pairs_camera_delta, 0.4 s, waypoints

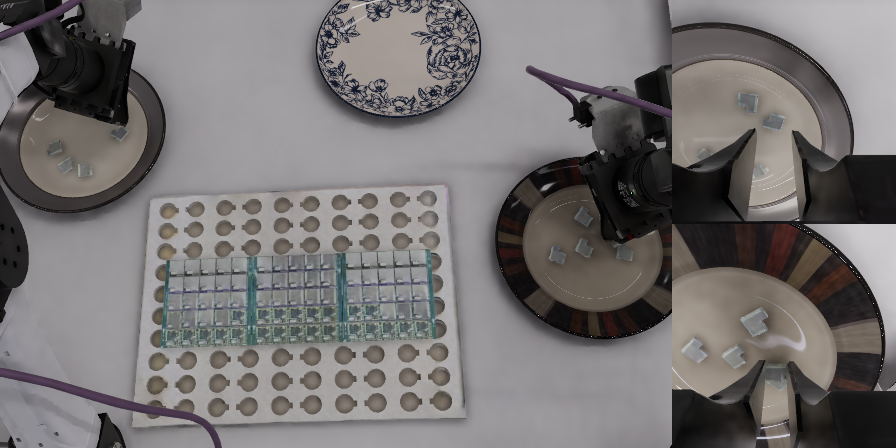R 327 0 855, -7 10 99, 90 -41 11, 18. L -288 -146 937, 18 -1 98, 95 28 -17, 28. Camera 854, -8 -36 -93

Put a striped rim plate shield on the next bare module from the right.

R: position x=+1 y=-13 z=+9 rotation rx=+3.7 ry=+1.4 rz=+1.2 grip=-6 | L: position x=-14 y=-21 z=+22 rotation rx=-0.2 ry=+4.9 rz=+9.1 grip=+1
